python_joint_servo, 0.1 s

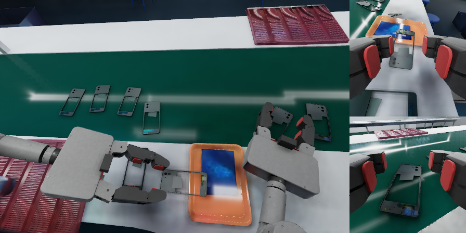R joints -68 106 19 -70 -59 96 90, 584 -219 53, 88 -40 -26, -42 -91 -1, 106. L joints -99 -67 81 -104 -89 107 60, 319 210 89, -6 -87 -48, -99 1 12, 80. Camera 250 113 615, 48 13 -87, 9 -99 -10
right.servo_j([-1.185, 1.842, 0.333, -1.218, -1.026, 1.668, 1.574])
right.gripper.move(0.106)
left.servo_j([-1.725, -1.172, 1.418, -1.822, -1.552, 1.869, 1.039])
left.gripper.move(0.080)

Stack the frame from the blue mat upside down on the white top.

left.servo_j([-1.696, -1.204, 1.363, -1.633, -1.587, 1.865, 1.322])
left.gripper.move(0.106)
